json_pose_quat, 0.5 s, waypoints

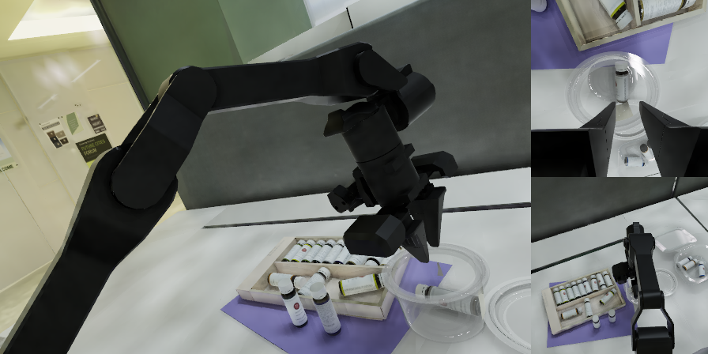R 463 -224 98, 6 -14 -99, 95 -29 10, 27. Camera 74 -336 359, 75 61 -25, 51 -78 -37
{"arm": {"position": [0.463, -0.224, 0.098], "rotation": [0.076, 0.803, 0.590, -0.018], "gripper": 0.027}}

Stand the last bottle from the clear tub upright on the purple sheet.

{"arm": {"position": [0.466, -0.228, 0.022], "rotation": [0.056, 0.806, 0.588, -0.029]}}
